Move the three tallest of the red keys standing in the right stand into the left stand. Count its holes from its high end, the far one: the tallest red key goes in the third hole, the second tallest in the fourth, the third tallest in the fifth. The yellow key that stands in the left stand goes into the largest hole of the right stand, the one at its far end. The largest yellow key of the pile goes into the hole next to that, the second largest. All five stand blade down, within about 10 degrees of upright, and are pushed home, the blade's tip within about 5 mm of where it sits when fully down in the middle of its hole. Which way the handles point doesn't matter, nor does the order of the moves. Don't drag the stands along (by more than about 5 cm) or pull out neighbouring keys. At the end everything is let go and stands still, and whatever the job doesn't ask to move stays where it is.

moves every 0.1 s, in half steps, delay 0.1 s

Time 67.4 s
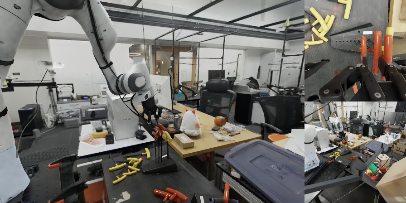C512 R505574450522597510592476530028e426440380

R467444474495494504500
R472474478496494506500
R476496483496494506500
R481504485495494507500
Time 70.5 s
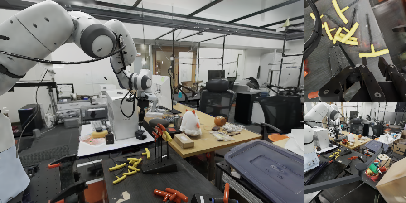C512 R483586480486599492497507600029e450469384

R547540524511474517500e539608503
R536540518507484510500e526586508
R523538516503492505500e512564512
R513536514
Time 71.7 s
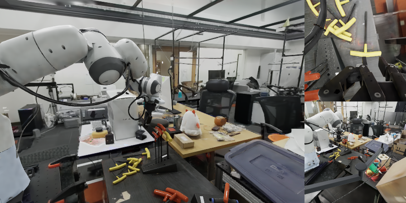C512 R489592484477597495480500598029e456486384

R503496496
R502496495
R500496496
R500496496
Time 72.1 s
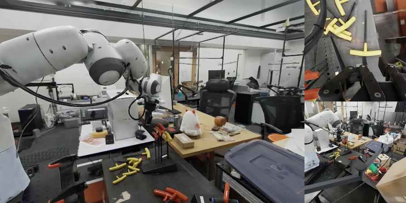C512 R490592485478597495481500598029e456487384

R498496496
R498496496
R498496496
R498496496
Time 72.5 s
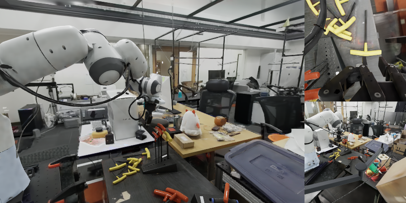C512 R490592485478597495481501598029e456487384

R496498497
R496498495
R496500495
R496500497
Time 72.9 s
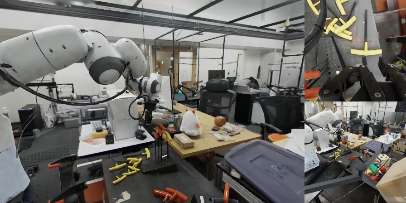C512 R490592484478598495481501598029e456486385

hold
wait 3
R491516500502500504500
R484532499500500504500
R473558500497500508500
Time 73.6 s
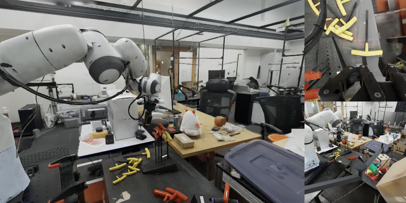C512 R489592484478597494481502598029e456486385

R464580504498502510500
R465580510498502510500
R461590516499502512500
R464594522501504511500
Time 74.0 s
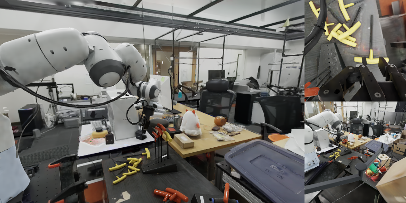C512 R485601481475596490480505598029e456489386

R466598525501504511500
R467602527501504511500
R465606528501504511500
R466604530501504511500
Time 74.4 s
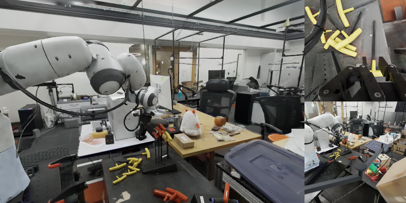C512 R479613480471595486480508598029e455497388

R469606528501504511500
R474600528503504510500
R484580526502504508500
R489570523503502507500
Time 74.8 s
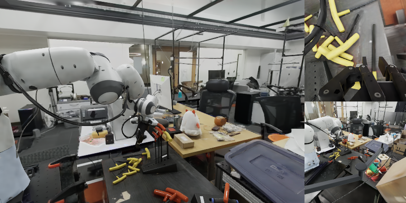C512 R473625480467593484481510598029e453506392

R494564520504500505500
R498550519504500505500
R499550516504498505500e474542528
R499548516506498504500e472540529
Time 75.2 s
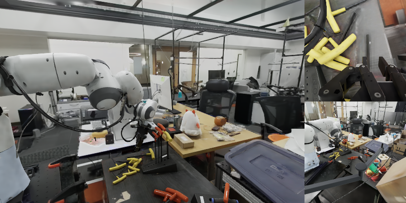C512 R472631481465592484483510598029e451511395

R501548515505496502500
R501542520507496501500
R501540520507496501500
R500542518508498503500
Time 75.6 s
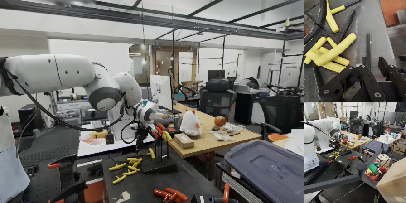C512 R472635481465592484483511598029e449513397

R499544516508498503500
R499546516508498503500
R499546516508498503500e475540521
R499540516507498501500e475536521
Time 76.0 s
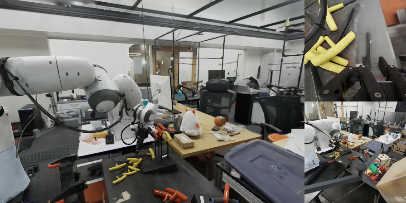C512 R472637481465592484483511598029e448515398

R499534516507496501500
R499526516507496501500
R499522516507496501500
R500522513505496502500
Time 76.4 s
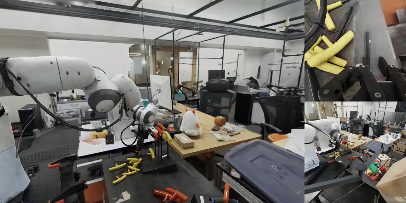C512 R472639481465592484484510598029e447516399

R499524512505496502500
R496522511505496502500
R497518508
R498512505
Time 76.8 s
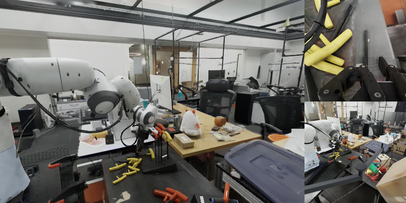C512 R472640483464592485482508598029e446518400

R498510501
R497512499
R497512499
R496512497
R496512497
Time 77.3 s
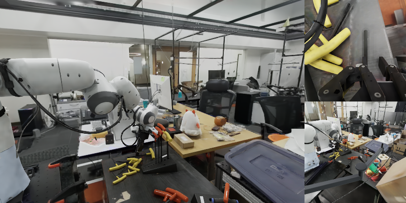C512 R472640483464592486481507598029e445518400

R496512497
R498496496499500498500
R498482496496500497500
R511480490496500495500
R520478486495500494500
R523476484494500492500
R524486482494500492500
R521494483493500495500
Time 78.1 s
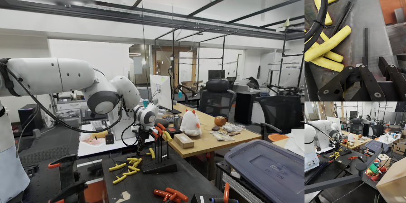C512 R474639483466593486482508598029e446518400

R518500482493500495500
R513506485494500496500e493498508
R507510488494498496500e490502511
R503514492
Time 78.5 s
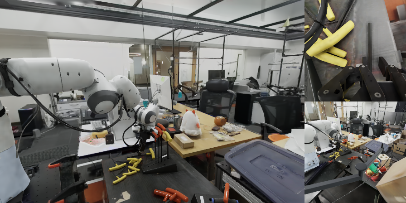C512 R476640482467593485482509598029e445518401

R500510496
R498506496
R500502496
R501500493
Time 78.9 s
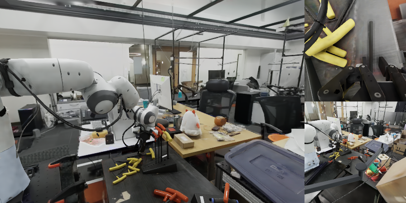C512 R476642482469594484481511598029e444519402

R501500493
R500500491
R498500492
R498500492
R498500492
R498500492
R498500492
R499500494
R499500494
R499500494
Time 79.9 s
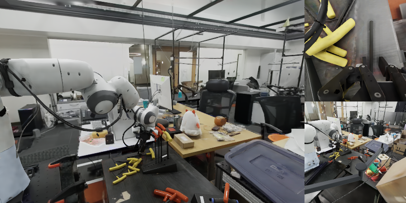C512 R477641482469594483481511598029e443519402

hold
hold
R499500498501502502472
R499500498500502500472
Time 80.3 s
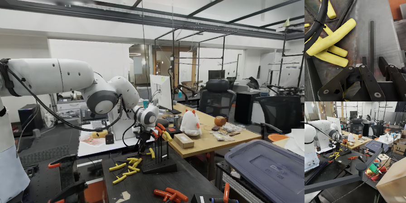C512 R477641481468593483481511598027e444519402

R499500498500500500475
R498500501500500500485
R496500502500500500493
R496500502500500500493
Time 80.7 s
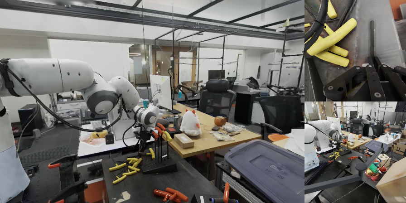C512 R477642481468593483482511598008e444519402

R496500502500500500493
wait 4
R487484500
R476468496
R461442492
R455416490
R456396482
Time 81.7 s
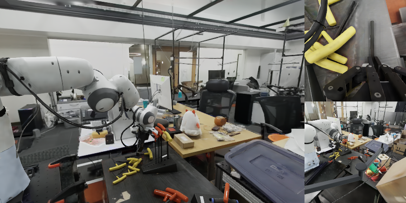C512 R472640481466593483481511598008e445515401

R457384470
R466388443501502488493
R475394421502504481493
R491414398501504475493
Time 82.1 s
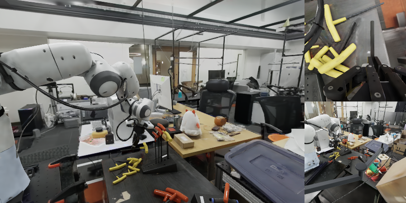C512 R466628479467593484481510598008e450499397

R502428386501504470493
R511440379502504468493
R512452405501504475493
R517454407501506475493
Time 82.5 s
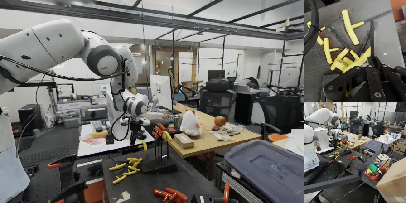C512 R465621466477596485483511598008e452481388

R524454411505506473493
R529454408505506469493
R524456426505504473493
R525452423505504473493
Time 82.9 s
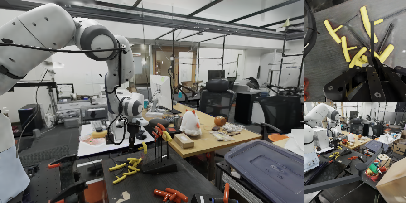C512 R467619453486598485486513598008e451471383

R527450423505504473493
R530450415506504471493
R526454434506504475493
R527452431508504474493
